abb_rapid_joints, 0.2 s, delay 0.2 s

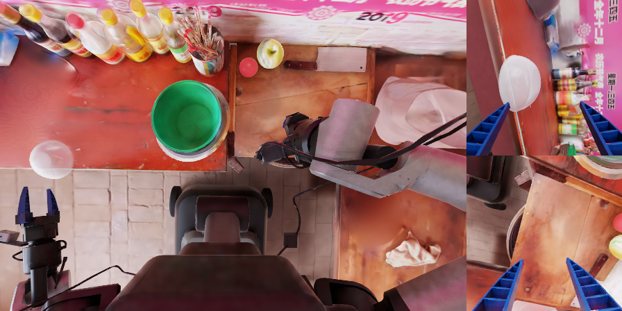R joints -101 -75 95 -124 88 -68 51, 315 -194 190, 3 1 -100, 94 34 4, 62. L joints 51 39 7 -80 20 -47 -18, 142 550 88, 95 20 -24, 26 -9 96, 101. Camera 306 -4 827, -6 -5 -100, 1 -100 5
T_ROB_R: MoveAbsJ [-100.6,-74.9,94.7,-124.1,87.6,-67.7,50.8], vmax, fine, tool0;
T_ROB_R: g_MoveTo 62.2;
T_ROB_L: MoveAbsJ [50.8,39.4,7.2,-79.8,20.0,-47.5,-18.2], vmax, fine, tool0;
T_ROB_L: g_MoveTo 101.4;

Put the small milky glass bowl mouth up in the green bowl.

T_ROB_R: g_MoveTo 63.2;
T_ROB_L: MoveAbsJ [48.2,35.1,5.2,-76.8,22.9,-51.2,-21.1], vmax, fine, tool0;
T_ROB_L: g_MoveTo 102.2;
